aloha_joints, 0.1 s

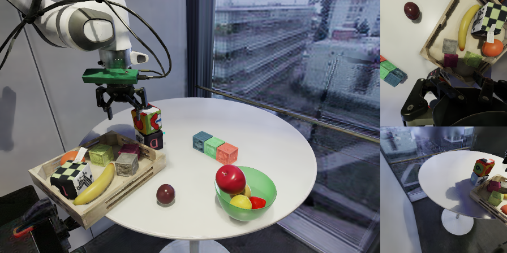R joints 18 -1 -6 -137 2 136 -32, 474 110 166, -2 1 -100, -71 71 2, 85. Camera 190 -490 483, 60 64 -48, 72 -69 0
[0.317, -0.024, -0.096, -2.399, 0.032, 2.371, -0.566, 0.96]

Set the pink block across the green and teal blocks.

[0.318, 0.001, -0.090, -2.446, 0.015, 2.458, -0.478, 0.96]
